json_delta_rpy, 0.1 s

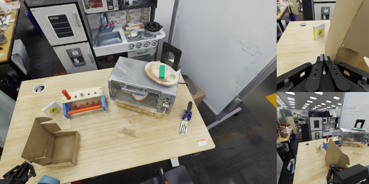R 441 439 165, 86 -22 -47, -25 -97 1, 1. Camera 162 11 914, 51 -20 -84, -35 -94 0

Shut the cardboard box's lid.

{"arm": {"position": {"x": -1.3, "y": -5.4, "z": -0.2}, "grip": 0.00}}
